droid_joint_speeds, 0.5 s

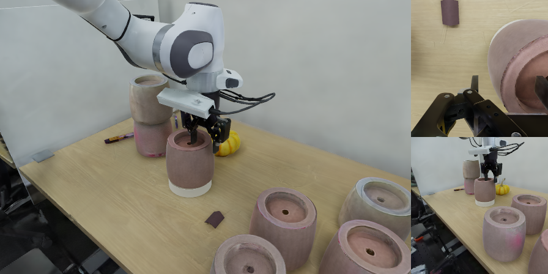R joints 1 7 -2 -122 1 130 -3, 561 -11 158, 0 1 -100, 0 100 1, 68. Camera 76 -368 556, 69 50 -52, 59 -81 0

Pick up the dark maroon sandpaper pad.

[0.00, -0.09, -0.01, 0.04, -0.01, -0.14, 0.00, 0.23]
